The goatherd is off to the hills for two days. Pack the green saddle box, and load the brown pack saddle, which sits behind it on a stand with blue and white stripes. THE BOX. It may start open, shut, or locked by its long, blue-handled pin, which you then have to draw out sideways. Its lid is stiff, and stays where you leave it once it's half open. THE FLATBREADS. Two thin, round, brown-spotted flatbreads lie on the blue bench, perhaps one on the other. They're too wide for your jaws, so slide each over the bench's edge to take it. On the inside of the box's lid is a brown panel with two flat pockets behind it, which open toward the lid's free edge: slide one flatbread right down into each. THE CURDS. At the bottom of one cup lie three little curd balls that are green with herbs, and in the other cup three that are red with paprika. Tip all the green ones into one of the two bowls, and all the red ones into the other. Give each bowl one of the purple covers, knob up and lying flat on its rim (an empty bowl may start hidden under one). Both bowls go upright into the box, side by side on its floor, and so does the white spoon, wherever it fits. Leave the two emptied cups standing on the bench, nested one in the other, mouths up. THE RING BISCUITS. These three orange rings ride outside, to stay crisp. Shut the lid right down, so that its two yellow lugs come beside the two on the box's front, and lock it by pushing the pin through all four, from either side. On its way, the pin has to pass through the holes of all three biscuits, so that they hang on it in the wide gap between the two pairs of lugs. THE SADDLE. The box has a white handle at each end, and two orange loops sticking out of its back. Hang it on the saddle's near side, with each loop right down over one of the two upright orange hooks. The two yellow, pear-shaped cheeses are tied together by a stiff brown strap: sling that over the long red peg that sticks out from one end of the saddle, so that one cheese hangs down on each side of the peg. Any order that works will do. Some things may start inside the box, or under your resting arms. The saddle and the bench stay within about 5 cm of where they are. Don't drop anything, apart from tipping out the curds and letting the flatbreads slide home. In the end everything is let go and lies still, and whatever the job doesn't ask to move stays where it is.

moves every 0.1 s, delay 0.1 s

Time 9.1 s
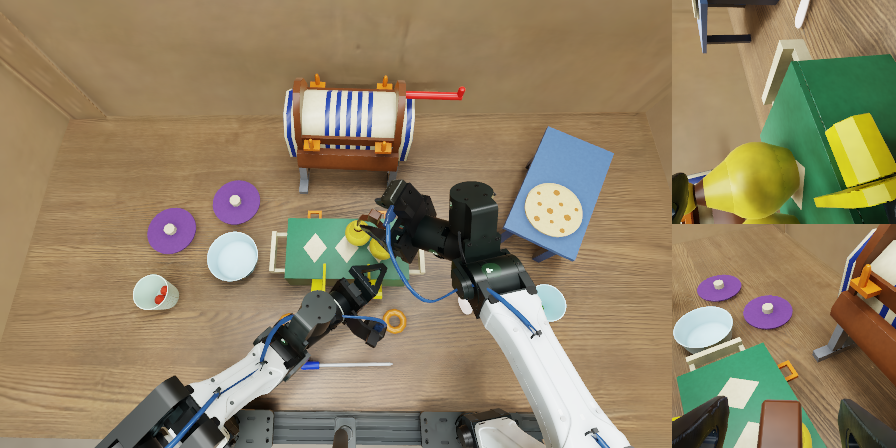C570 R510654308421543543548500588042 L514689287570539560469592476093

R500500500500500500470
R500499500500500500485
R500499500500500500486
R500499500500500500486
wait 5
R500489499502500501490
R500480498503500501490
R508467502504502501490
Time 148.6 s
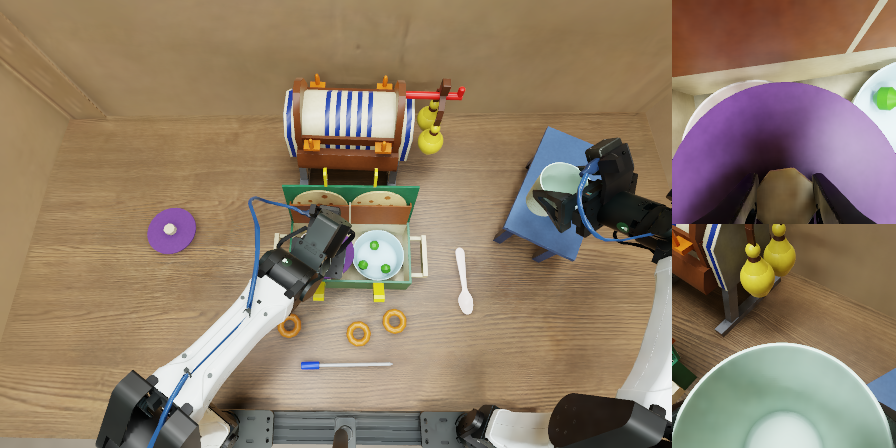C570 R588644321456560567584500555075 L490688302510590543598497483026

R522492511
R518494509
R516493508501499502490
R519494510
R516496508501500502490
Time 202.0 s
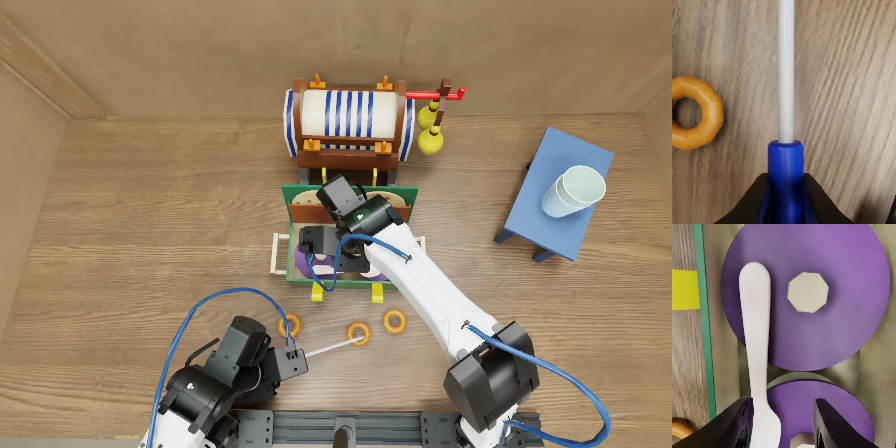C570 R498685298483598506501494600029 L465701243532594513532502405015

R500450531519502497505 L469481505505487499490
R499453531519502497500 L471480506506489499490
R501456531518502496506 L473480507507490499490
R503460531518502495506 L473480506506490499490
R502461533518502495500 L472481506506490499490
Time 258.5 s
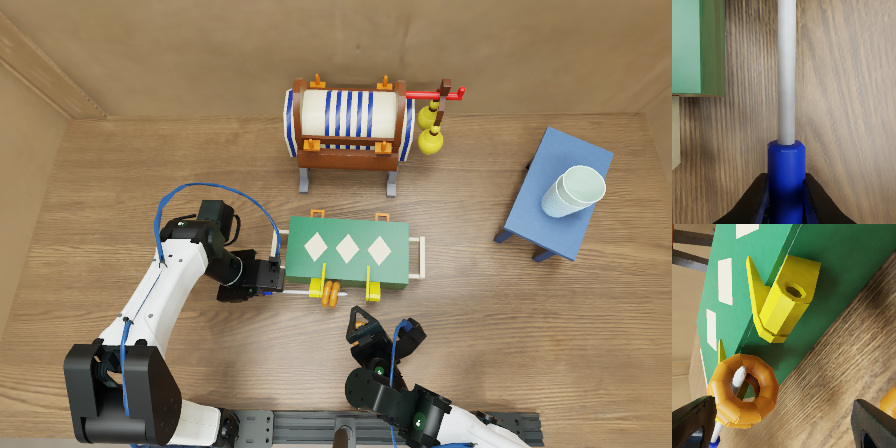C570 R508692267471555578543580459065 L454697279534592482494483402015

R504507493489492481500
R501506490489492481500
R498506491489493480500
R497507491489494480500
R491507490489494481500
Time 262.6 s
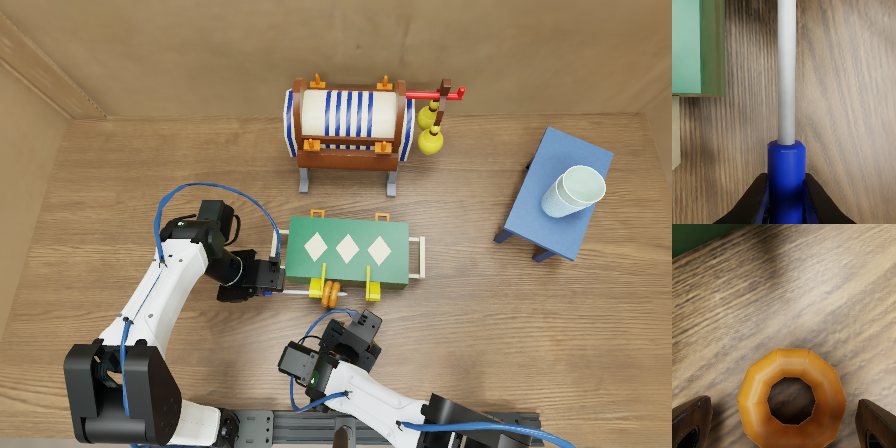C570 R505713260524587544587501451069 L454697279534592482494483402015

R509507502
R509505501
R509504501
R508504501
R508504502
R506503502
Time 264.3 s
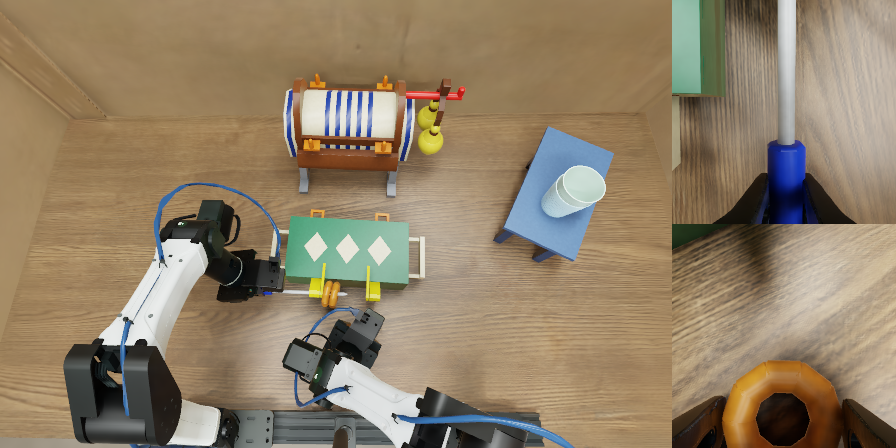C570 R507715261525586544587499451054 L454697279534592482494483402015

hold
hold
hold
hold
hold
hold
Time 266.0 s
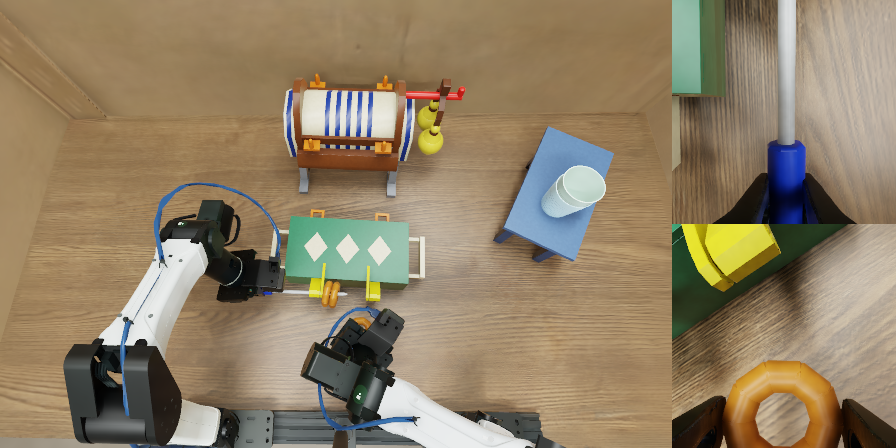C570 R507699262500586552581530450054 L454697279534592482494483402015

R496487502500503525490
R495488501500503525490
R494488501500502525490
R494488501499502525490
R495488500499502525490
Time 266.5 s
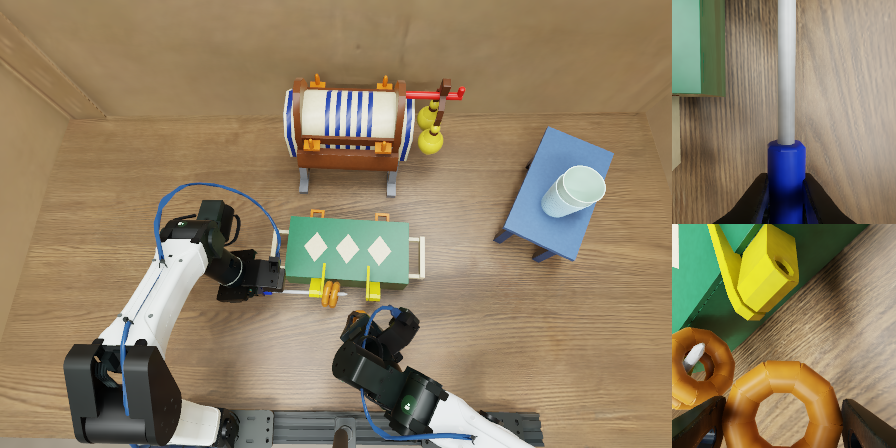C570 R507693265474577559562560449054 L454697279534592482494483402015

R494487499499501525490
R493487498499501525490
R493487498499501525490
R493488498499500525490
R493490500499500524490
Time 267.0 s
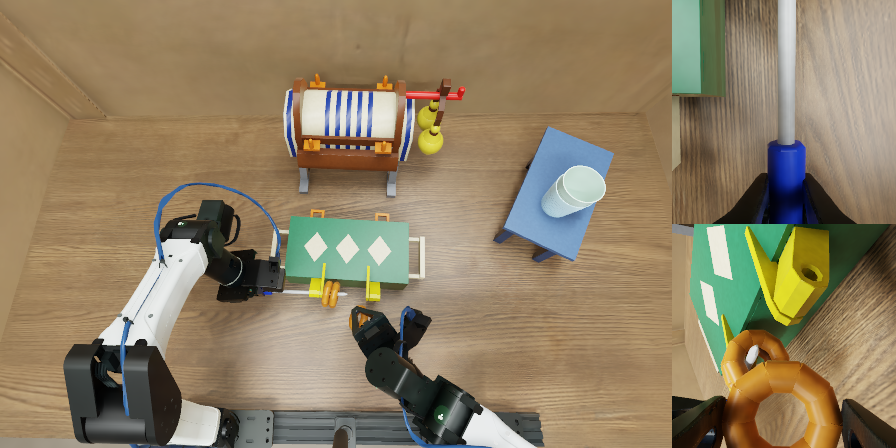C570 R507687267453560565536580452055 L454697279534592482494483402015

R493491500499500523490
R494497502497499517490
R494501503497497510490
R493502504497496506490
R492505503497496504490
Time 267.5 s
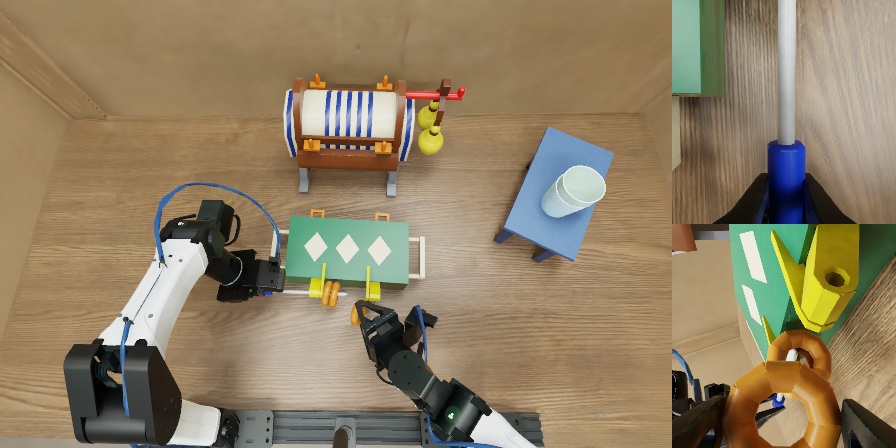C570 R507685270444545569514588454055 L454697279534592482494483402015

R492505503497496504490
R493505503497496503490
R493503501497496503490
R493501499498495502490
R493500497498495502490
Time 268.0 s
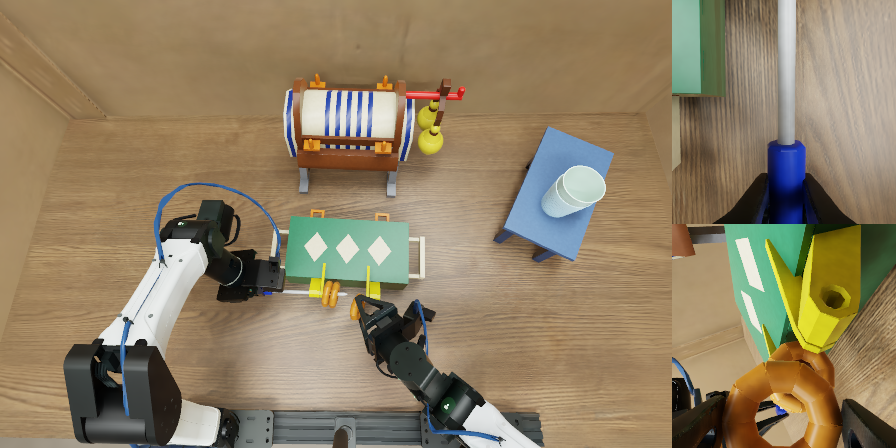C570 R506687272442544569511588453055 L454697279534592482494483402015

R494500497498496502490
R493500497499496502490
R494499498499496501490
R495500498498497501490
R497499499
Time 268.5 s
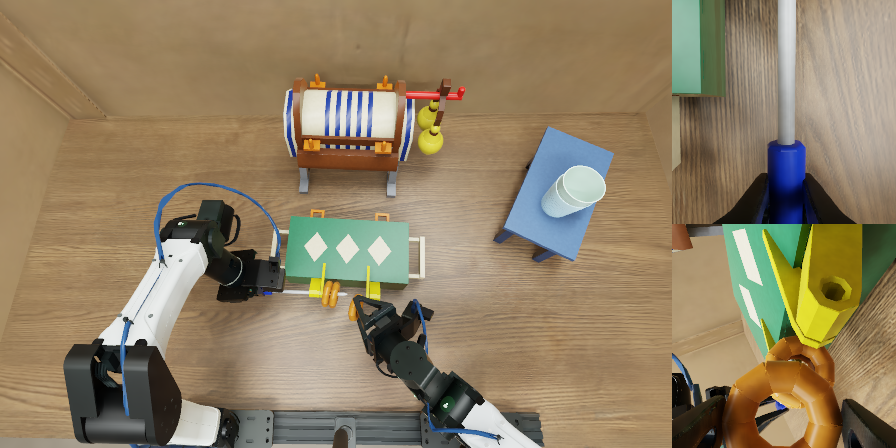C570 R505687272440544567511587453055 L454697279534592482494483402015

R497498500
R498498500
R499498501
R499497502
R499497501
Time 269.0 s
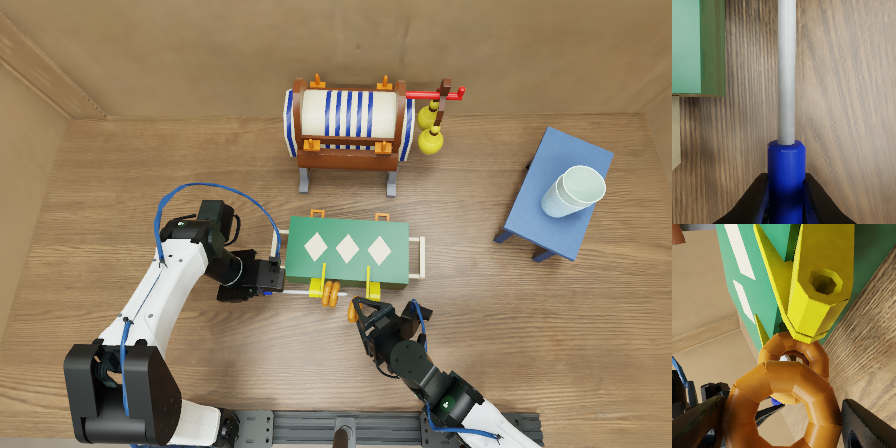C570 R505687271439545565511587451055 L454697279534592482494483402015

R499496501
R499496502
R498496502
R498496502
R499497501
R500498501
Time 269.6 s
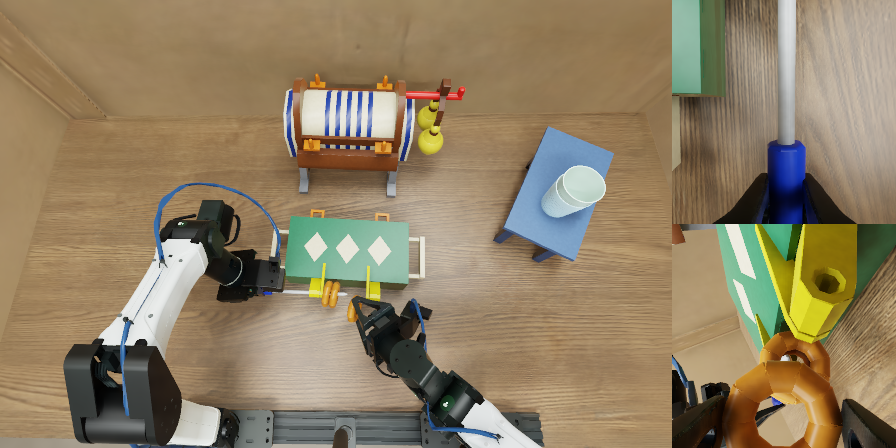C570 R505687271439545565511587451055 L454697279534592482494483402015

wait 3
R500502507
R500505513501501500490
R501508511
R500508508
R498505507501497499490
R497504507502497499490
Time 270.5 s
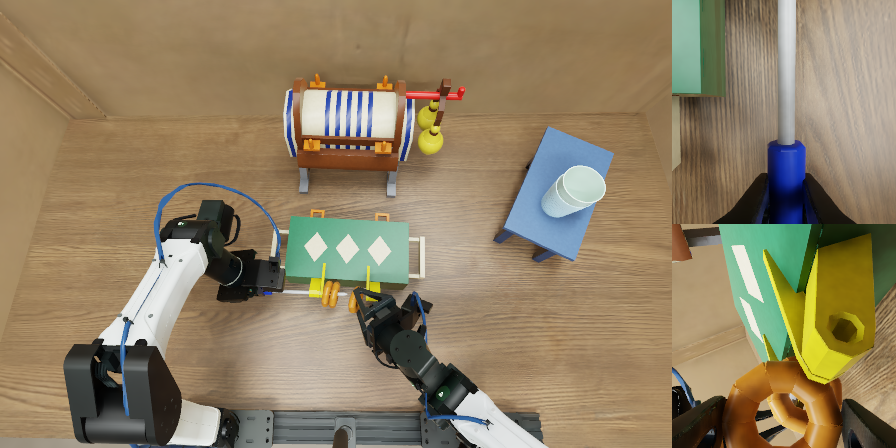C570 R505688276441543568508587452055 L454697279534592482494483402015

R498506506501497498490
R499505504501497498490
R499506503500497498490
R500507502500497498490
R501508501
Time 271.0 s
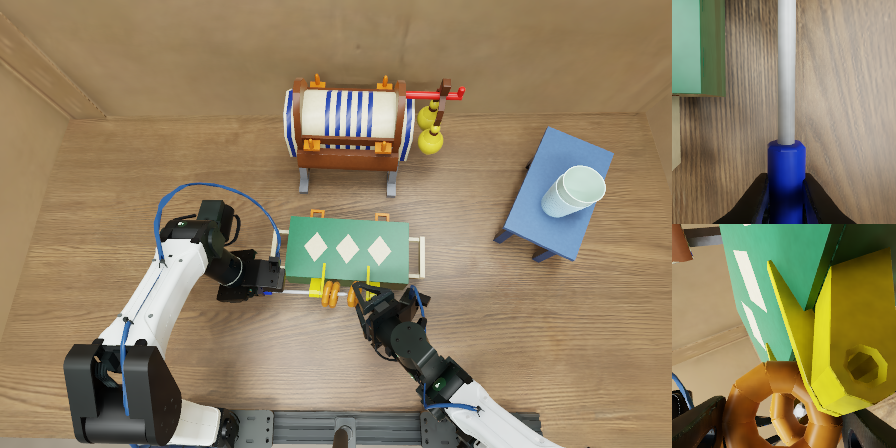C570 R505689279440543568508587452055 L454697279534592482494483402015

R500506500
R500505499
R501504498
R501504498
R501504498
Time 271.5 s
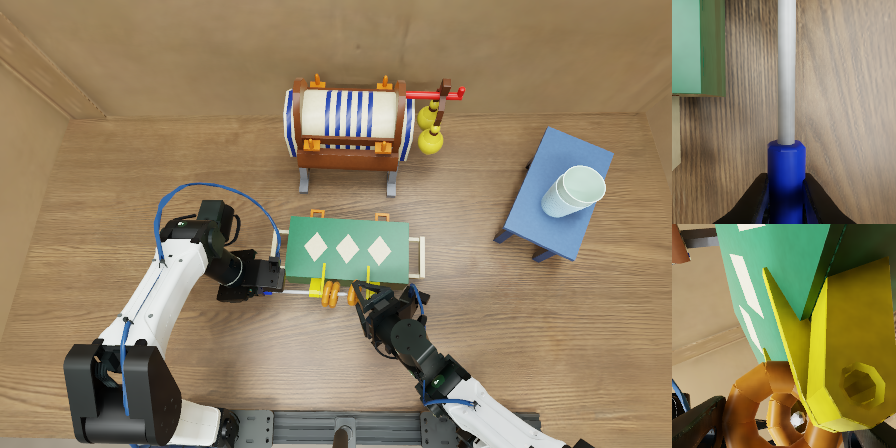C570 R505690280440543567509587452055 L454697279534592482494483402015

R501504498
R501503498
R501503498
R501503498
R501503499
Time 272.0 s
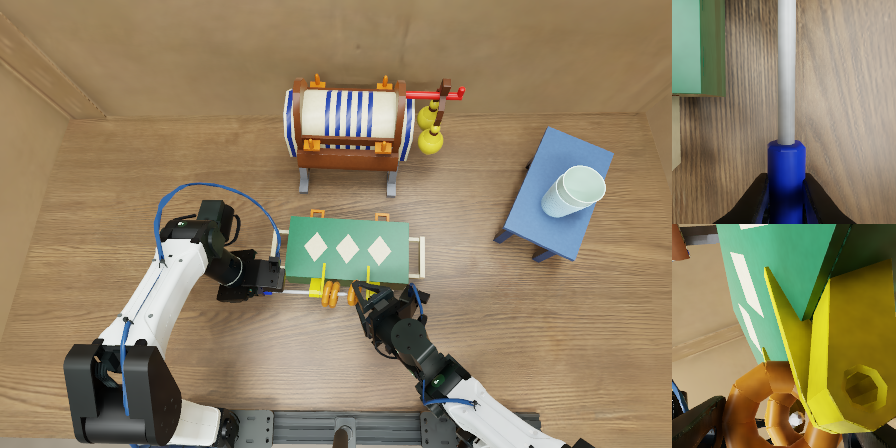C570 R505690280439543567510588453055 L454697279534592482494483402015

R501503499
R501503499
R501502499
R501502499
R501502499
R501502499
R501502499
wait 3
R499507496
R498513492498499499490
R496512493 L507498501501501502490
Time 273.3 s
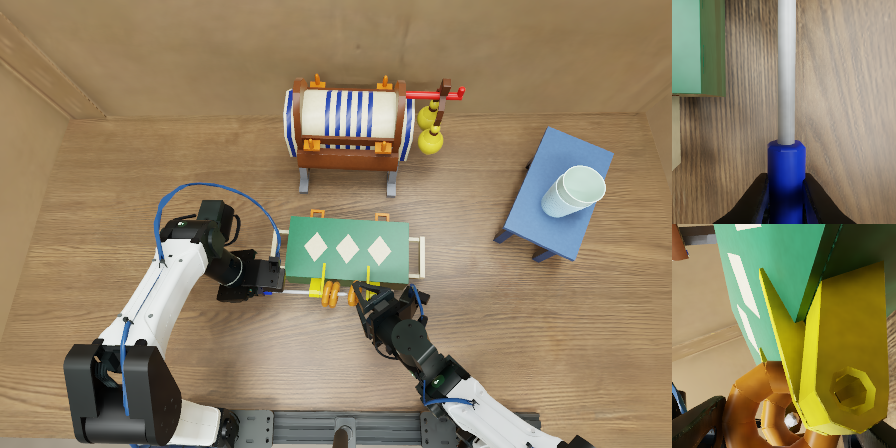C570 R505692279439543567511588453055 L454697279534592482494483402015

R493504497500499500490 L512496502501501503490
R493497500 L513496503501501503490
R494497501 L515495503501501503490
R494498501 L513495503501501503490
R493497502 L512495503502501504490
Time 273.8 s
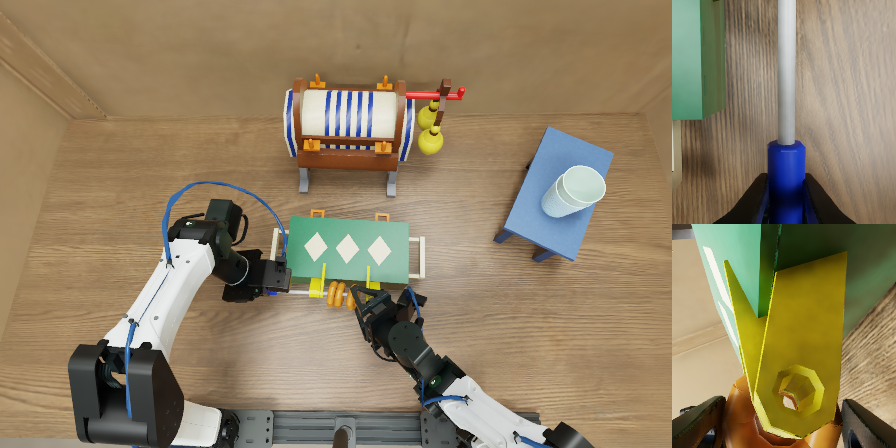C570 R504694278439545565513587452055 L457696279532593482494483402015

R494496503 L510496504502501503490
R494495503 L510497502501501503490
R493495504501502502490 L511497501501501503490
R492495504501502502490 L512498500500501504490
R493495504501502502490 L510498500500500503490
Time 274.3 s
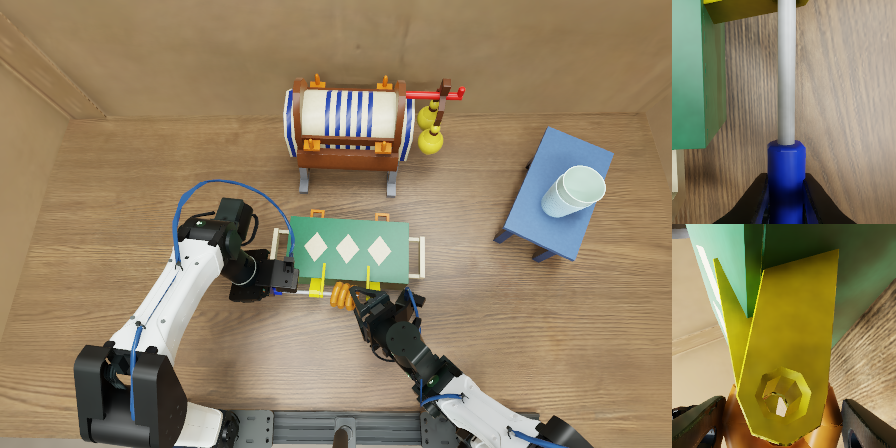C570 R503695278439545565513587452055 L460696279530594482494483402015

R494494504 L508499500
R494493504 L506499500
R494493503 L505499500
R493493503 L505499500
R495494503 L504499501
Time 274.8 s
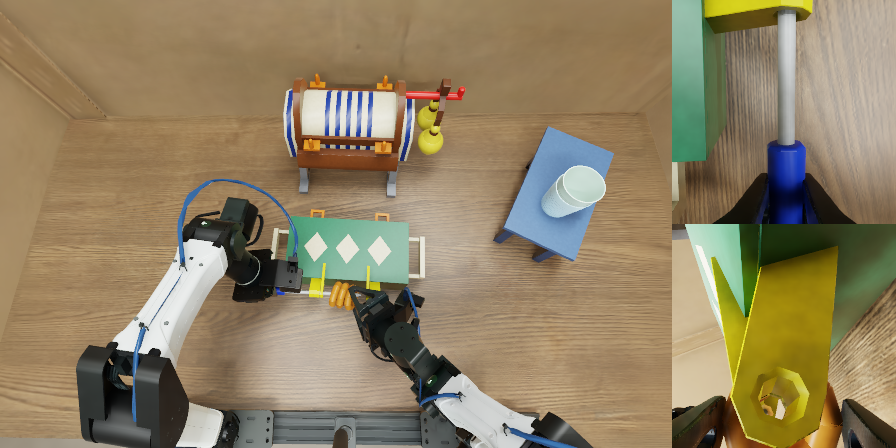C570 R503695278439545566512587452055 L461696278529594482495482402015

R497495504 L503499501
R499497503
R499498501
hold
hold
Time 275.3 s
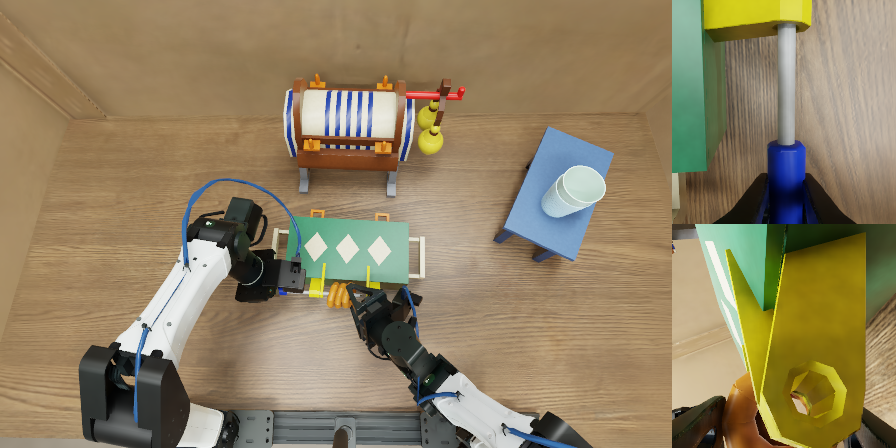C570 R502694279439543567511587453055 L462695278528594482494483402015

hold
hold
R500500500500500500514 L504500501
R500500500500500500513 L508501501
R500500500500500500511 L511500500
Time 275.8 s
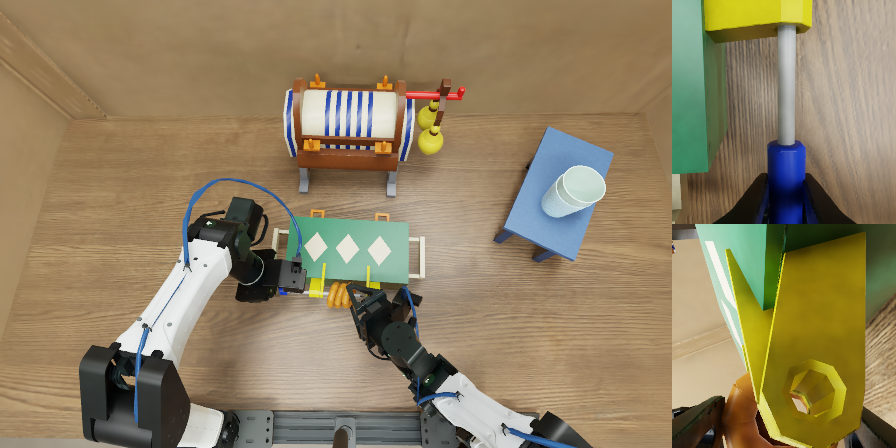C570 R502694279439543567511588453061 L463695279527595482494483402015

L512500500
R501496493 L508500500
R501492485500499501500 L505501500
R501489488 L503501500
R503489488 L503501500
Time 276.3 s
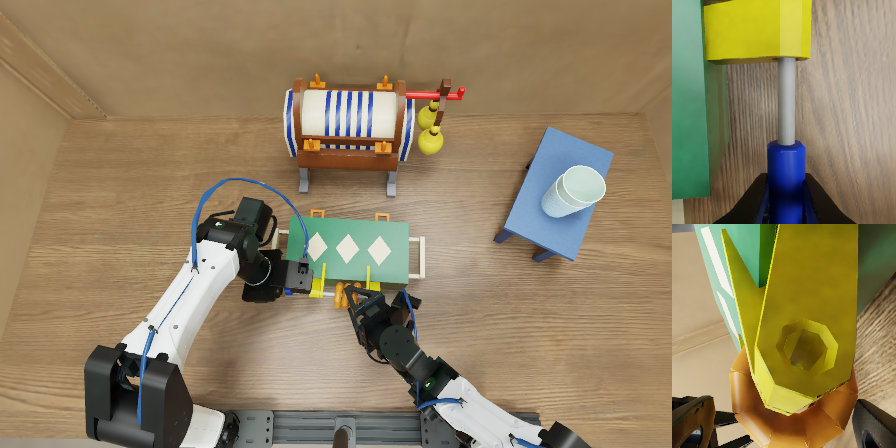C570 R501692277438543566511587453066 L465695279526595482494483402015

R506496487 L503501500
R506494486 L503501500
R506496489 L503501500
R506499490 L503501500
R506501491 L502501500
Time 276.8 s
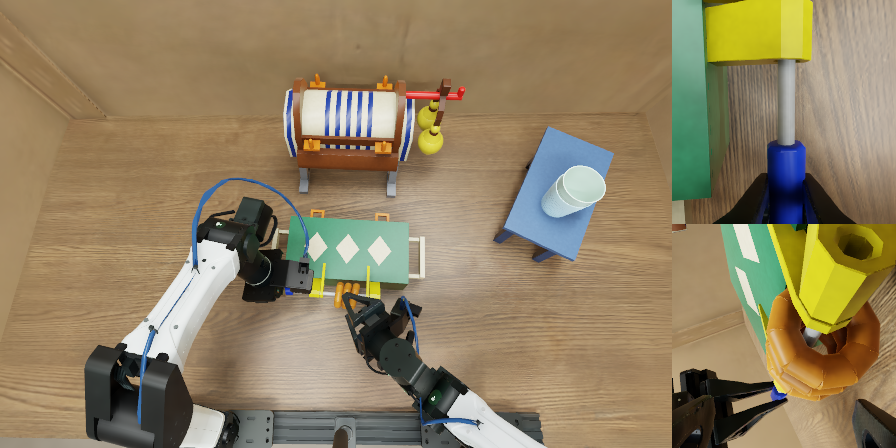C570 R500688272437542566510588454066 L466695279526595482494483402015

R506500491
R506500491
R505500493
R505502496
R505504498
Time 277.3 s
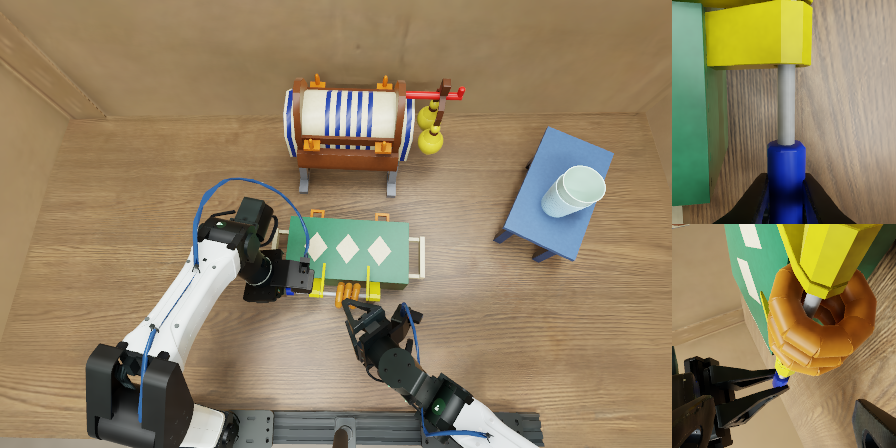C570 R500686269438542566510588454066 L466695278527595482494483402015

R505504498
R505504498
R504504498
R504505498
R504506498
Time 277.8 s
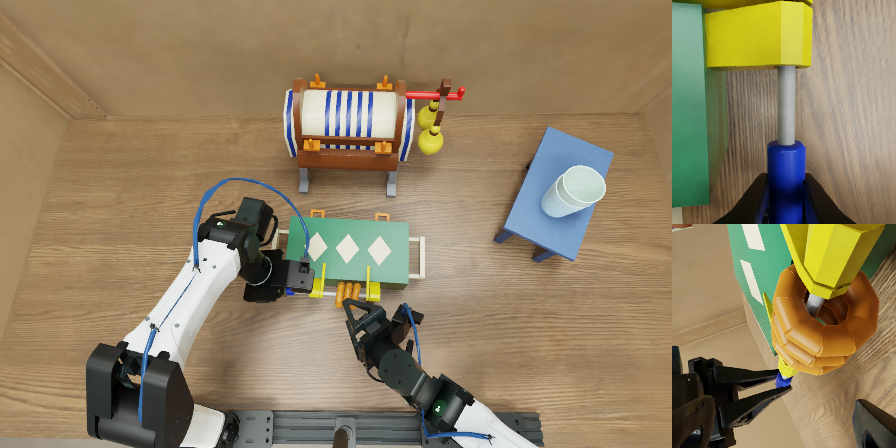C570 R500686269438542566510588454066 L466695278527594482494483402015

R503504498
hold
hold
hold
hold
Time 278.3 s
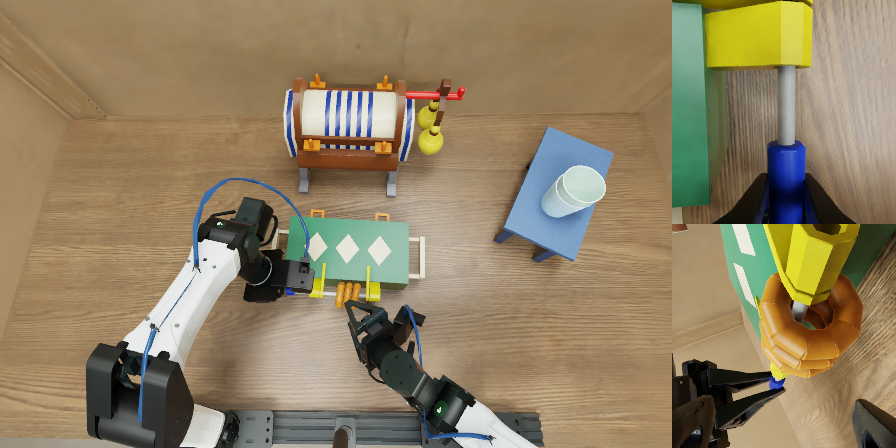C570 R501687269439543566510588453066 L466695278527594482494483402015

L506500500500501500490
L511499500
L515499499
L511499499
L510499499
L509499500
L511499500
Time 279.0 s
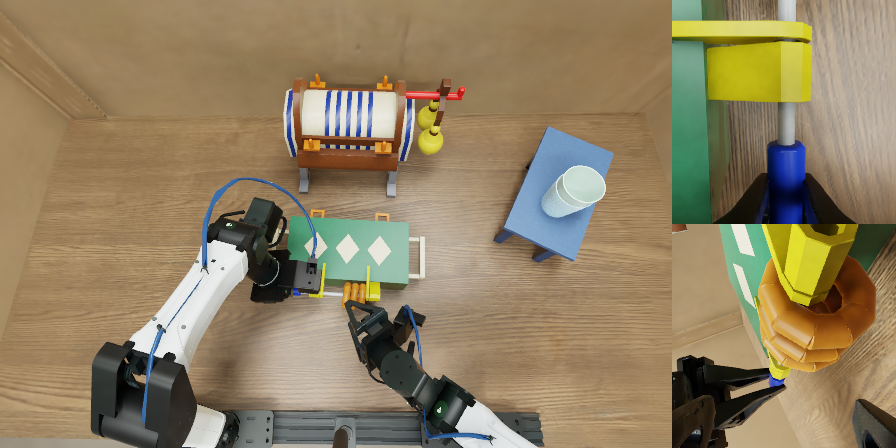C570 R501687269439543566510588453066 L470695278527594482494483402015

L511499500
L511500500
L510499500
L506499500
L504500500
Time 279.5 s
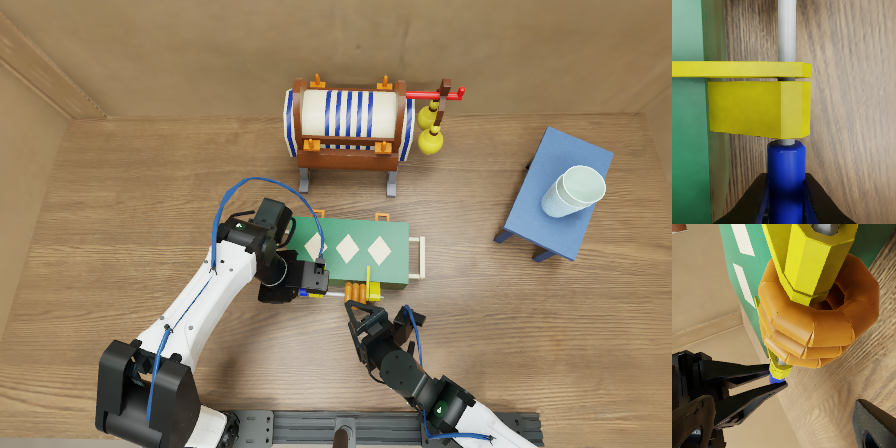C570 R501687269439543566510588453066 L473695278527594482494483402015

L503500500
L503500500
L503499500
L502499500
hold
hold
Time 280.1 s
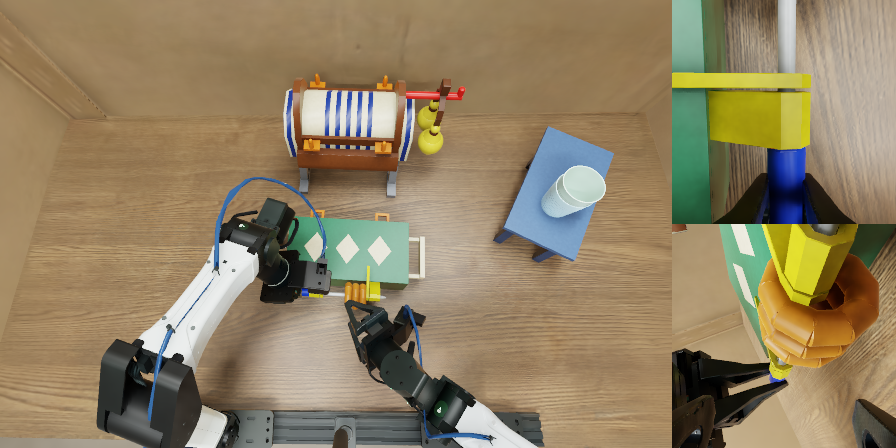C570 R501687269439543566510588453066 L474695278527594481494483402015

hold
R505488504502498494500 L500500501501500501516
R510477507504496488500 L500500501501500501516
R509465514507492485492 L500500500501500501512
R506459520509489484492 L498500499
R508472519506486481492 L497492500
R509480517505484479500 L497485500502500500500
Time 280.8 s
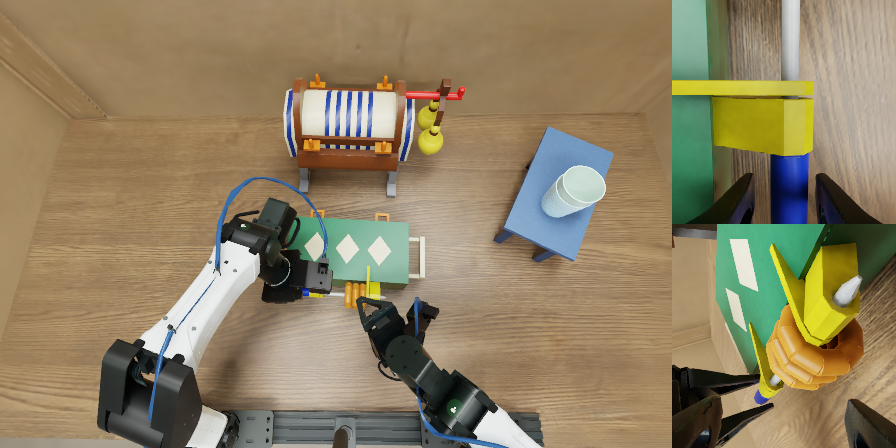C570 R509684271449558564531582451058 L475695279527595482494483402029

R508482517505483480494 L493472505503497499500
R508485518505482480500 L488463507503494499500
R504487515505485486500 L489465509505494499500
R507490517504485485500 L488476507505488499500
R512493519503484482500 L486489501502482500500
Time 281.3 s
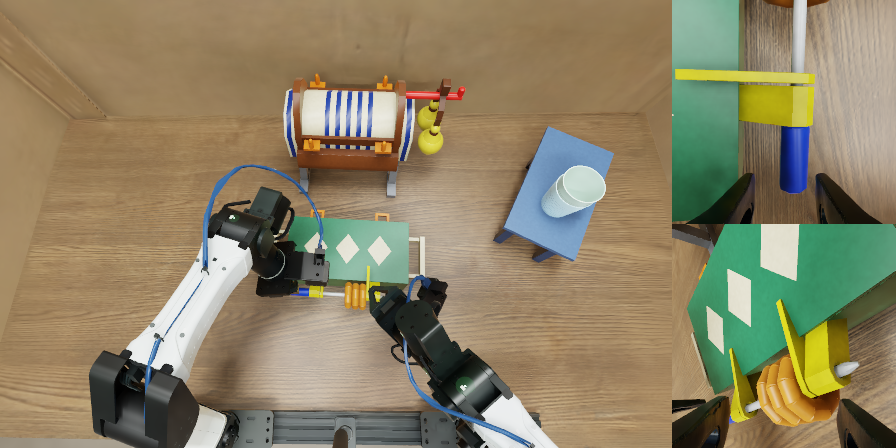C570 R516682277458571557558569457052 L474687281528595485497485401029

R517494525504484479492 L485494502502476500500
R517494527505483478492 L484498503502473500500
R518495528505482477492 L485499503502472500500
R520496529504482476495 L485500503502471499500
R522496530505483476494 L485500503502471499500
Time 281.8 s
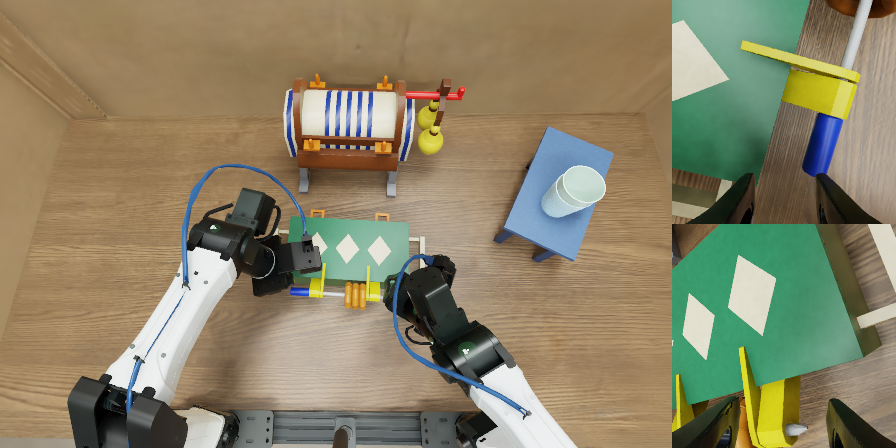C570 R525684284472582550581548467041 L471685285531595499524491403029

R524496531505484475500 L484500503502471500500
R525497530505485475494 L484500504502471500500
R527497530505485474495 L483500504502470500500
R527499529505486475494 L483501504502470500500
R527500528504487475500 L483501504502470500500
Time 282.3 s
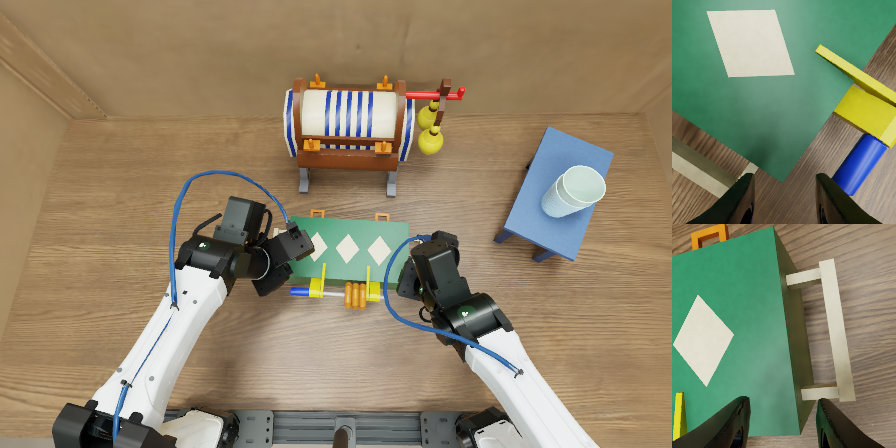C570 R534686292489587547596521483031 L469685290531594516555496416029

R520506524504489480500 L484502503502471500500
R514510522505491485500 L485502503502471500500
R509507516504494491500 L485502503503471500500
R508507507500497494500 L484502504503470500500
R507507503498499496500 L484502504503471500500
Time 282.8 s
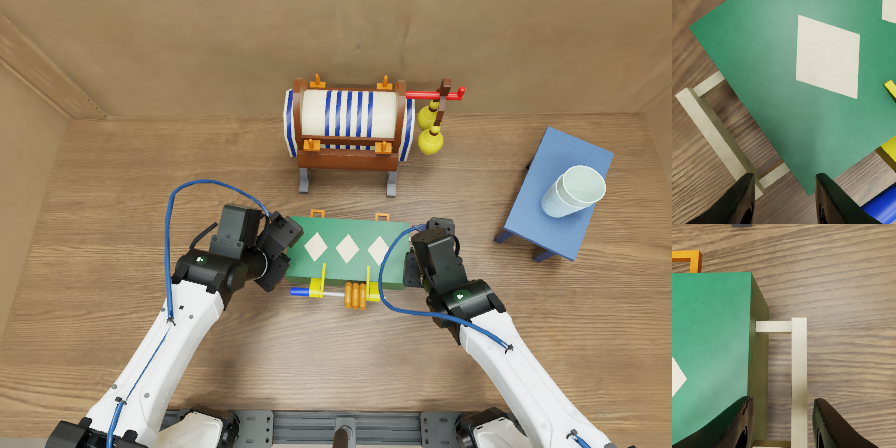C570 R539689299500586552600503495029 L466685295525592531580499440029

R506505503 L484502504503471500500
R505504503 L484502504503471500500
R505504503 L484502504503471500500
R503502503 L483505504503471501500
R502500502 L483508503503473501500
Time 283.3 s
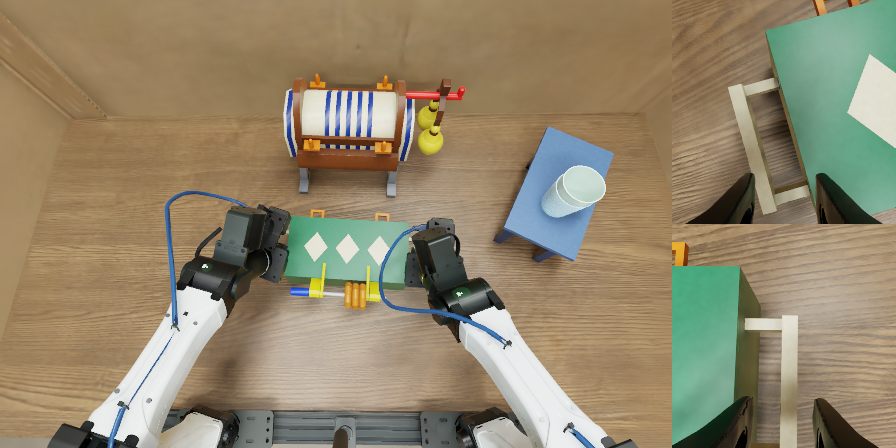C570 R540690299502586550600501495029 L464686300514589542595499469029

R500499502 L485509500501479502500
R500498502 L487511498500486502500
R499498502 L490512499500491502500
R499498502 L491515499500493503500
R499498502 L492517498499494503500
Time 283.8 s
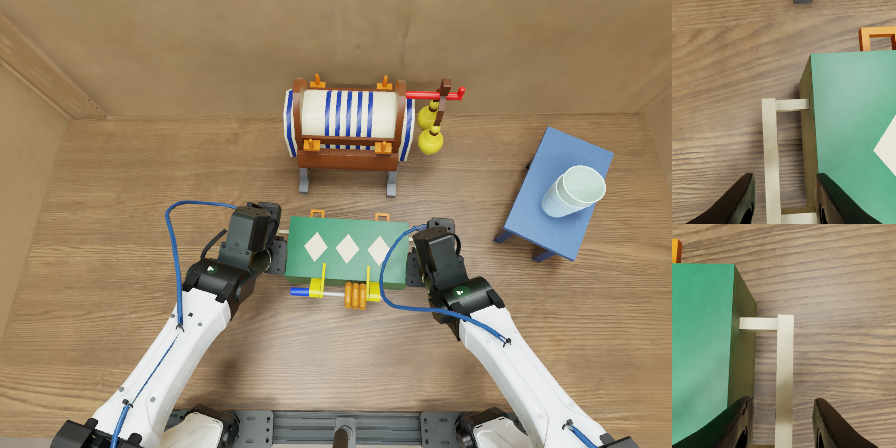C570 R540691299502587550600500496029 L462686304507587549599499489029

R499497502 L492518498499495503500
R499497502 L492516497499496503500
R499497502 L492514494498497503500
L493511493498498503500
L493510493498498503500
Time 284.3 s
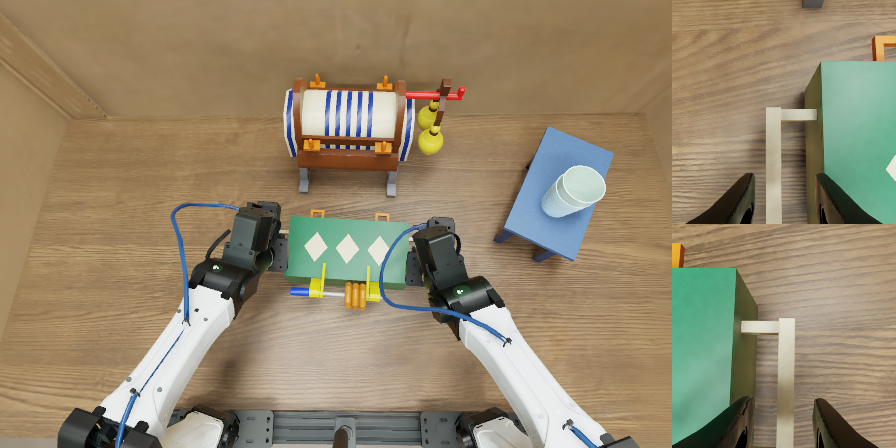C570 R540690300502586550600500496029 L461688305505586550600499492029

L493510493498498503500
L493510493498499503500
L494507495498499503500
L496503498
L498501499
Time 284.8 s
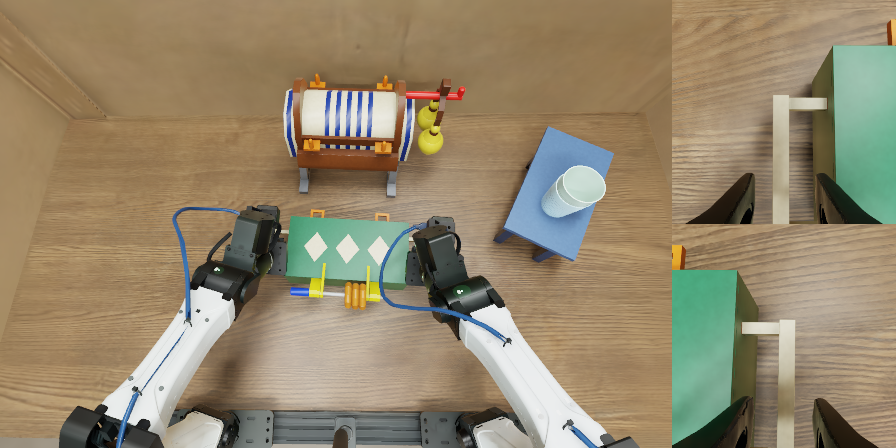C570 R540690300502586550600500496029 L460691304503587549600500493029

L499501499
hold
hold
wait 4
R500509501 L498509500
R501516502 L496516501499499499500
